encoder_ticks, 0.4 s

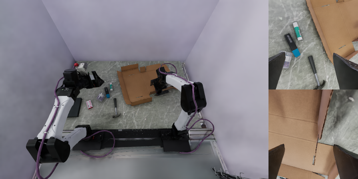R joints 14 104 70 -43 3 84, 355 -191 55, 23 0 -97, -92 -33 -22, 90. L joints 1 60 53 -26 22 -14, 313 238 235, 78 -37 -50, -17 -90 41, 90. Camera -124 5 855, 52 -3 -86, -2 -100 2
2208,3236,2843,1562,2084,3008,90,2062,2733,2656,1748,2303,1891,90

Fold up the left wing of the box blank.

2146,3165,2775,1580,2117,2965,90,2062,2733,2656,1748,2303,1891,90
